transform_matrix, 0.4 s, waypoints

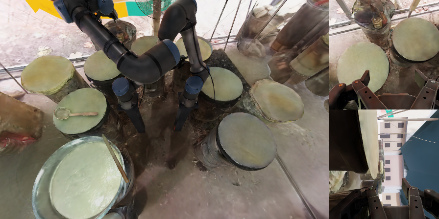R 410 -283 49, 44 -90 0, 0 0 100, 49. L 373 307 400, 47 0 -88, 0 -100 0, 88. Camera -513 -4 868, 44 -4 -90, -5 -100 2
right matrix: 0.899 -0.003 0.438 0.410 0.438 -0.003 -0.899 -0.283 0.004 1.000 -0.001 0.049; gripper: 0.049
left matrix: 0.880 -0.002 0.475 0.373 -0.001 -1.000 -0.004 0.307 0.475 0.003 -0.880 0.400; gripper: 0.088

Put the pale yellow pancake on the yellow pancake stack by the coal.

right matrix: 0.882 0.000 0.472 0.424 0.472 0.000 -0.882 -0.280 0.000 1.000 0.000 0.016; gripper: 0.048
